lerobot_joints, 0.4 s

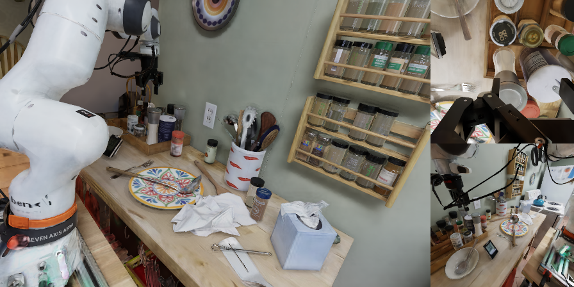R joints 36 27 12 -79 -13 103 127, 505 465 253, 4 -12 -99, 98 20 2, 69. Camera -88 -514 523, 69 62 -38, 71 -68 18
{"j1.pos": 36.0, "j2.pos": 26.7, "j3.pos": 12.0, "j4.pos": -79.5, "j5.pos": -12.6, "j6.pos": 103.3, "j7.pos": 127.5, "grip.pos": 79}

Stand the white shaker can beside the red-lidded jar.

{"j1.pos": 42.6, "j2.pos": 38.2, "j3.pos": 11.8, "j4.pos": -68.7, "j5.pos": -12.4, "j6.pos": 102.5, "j7.pos": 137.5, "grip.pos": 79}
